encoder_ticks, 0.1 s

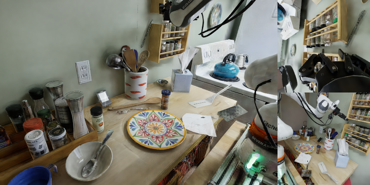R joints -75 -37 56 -135 -7 172 41, 605 -169 470, 65 -62 -43, 68 73 -2, 56. Camera 24 616 467, 64 -62 -46, -69 -73 3
1191,1622,2683,517,1967,4002,2509,56

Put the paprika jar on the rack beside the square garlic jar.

1361,1770,2542,591,1992,3851,2338,56
